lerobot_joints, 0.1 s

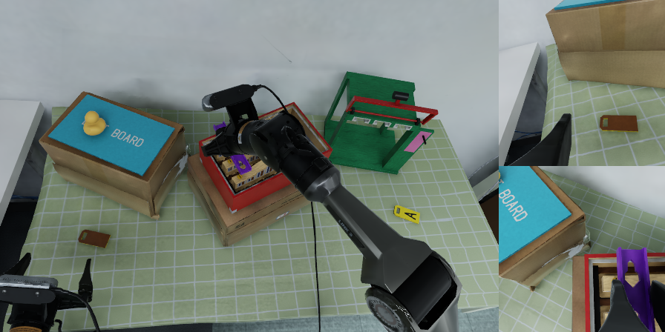R joints 41 104 -100 -8 52 14, 403 -3 286, 54 31 -78, 47 -88 -2, 23. L joints 5 0 3 1 22 13, 174 310 160, 93 7 -37, -2 -98 -22, 100. Camera 5 2 849, 51 -7 -86, 1 -100 9
{"right_j1.pos": 41.0, "right_j2.pos": 104.2, "right_j3.pos": -100.5, "right_j4.pos": -7.8, "right_j5.pos": 51.9, "right_j6.pos": 13.7, "right_grip.pos": 23, "left_j1.pos": 4.6, "left_j2.pos": -0.3, "left_j3.pos": 2.5, "left_j4.pos": 0.7, "left_j5.pos": 22.1, "left_j6.pos": 12.6, "left_grip.pos": 100}

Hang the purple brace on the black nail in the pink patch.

{"right_j1.pos": 36.1, "right_j2.pos": 99.6, "right_j3.pos": -96.2, "right_j4.pos": -5.5, "right_j5.pos": 48.4, "right_j6.pos": 16.1, "right_grip.pos": 16, "left_j1.pos": 4.6, "left_j2.pos": -0.3, "left_j3.pos": 2.5, "left_j4.pos": 0.7, "left_j5.pos": 22.1, "left_j6.pos": 12.6, "left_grip.pos": 100}
